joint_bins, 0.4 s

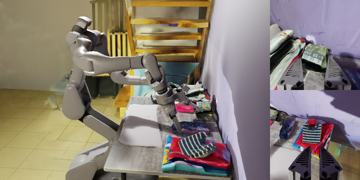R joints 8 -77 -73 -86 68 -70 26, 443 -433 208, 36 19 -91, 31 -95 -8, 36. L joints 51 -1 17 -77 -22 30 36, 613 176 75, 84 21 -50, 24 -97 0, 112. Base. Camera 379 -1748 892, -11 93 -34, 99 12 0

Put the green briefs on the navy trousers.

128 128 128 128 128 128 128 80 125 124 127 99 123 160 143 151 128 128 128
